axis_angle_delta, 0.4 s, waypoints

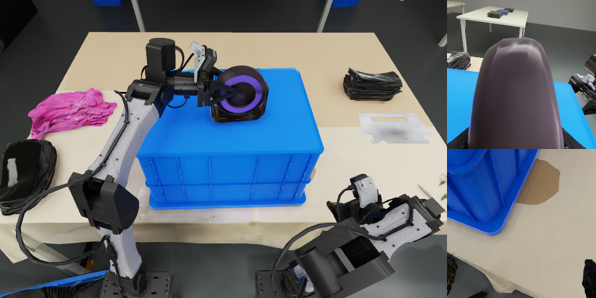R 208 -388 159, 68 26 -68, 36 -93 0, 93. L 407 -51 424, 6 -99 -12, -99 -7 9, 42. Camera -81 -23 849, 57 -1 -82, -1 -100 1

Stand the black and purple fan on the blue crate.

right position: 0.0 0.0 0.0; gripper: 9.4
left position: -1.5 0.0 -0.5; rotation: -0.34 0.18 -0.92 4.0; gripper: 0.0
